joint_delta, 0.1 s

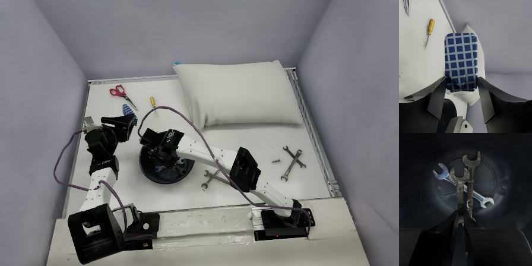R joints 64 141 134 -66 3 9, 225 162 70, 17 25 -95, 81 -58 -1, 10. L joints 16 65 29 22 22 -71, 368 313 194, 97 -12 -23, 19 -25 95, 52. Camera -111 41 969, 47 -1 -88, -3 -100 -1

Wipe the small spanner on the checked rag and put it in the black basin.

R508505473528502499490 L500503501500505503459
